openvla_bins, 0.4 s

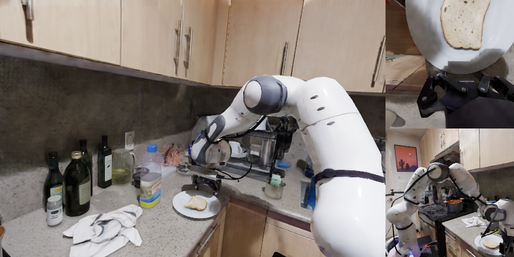R 67 348 967, -7 98 18, -89 -14 44, 88. Camera 502, 8 -98 -17

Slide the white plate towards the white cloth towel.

107 133 88 128 128 128 255
